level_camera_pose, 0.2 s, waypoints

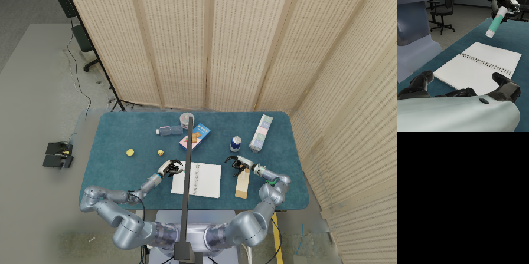R 188 1261 493, -86 24 -45, -47 -2 88, 88, tips -9 82 128, -23 157 130, -26 79 87, -42 74 79, -59 69 77. L -94 1224 482, 100 5 5, -6 25 97, 23, tips 2 93 115, 21 118 144, 30 69 105, 44 68 91, 58 62 77. Camera 1384, 0 86 51, 100 0 0
R547815373414524455453498588088t500500500i500500500m500500500r500500500l500500500 L476806371600505505494525597023t500500500i500500500m500500500r500500500l500500500

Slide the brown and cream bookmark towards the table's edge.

R551817372422538451446496584093t500501500i500499500 L473807369598518497500517598000t500500501
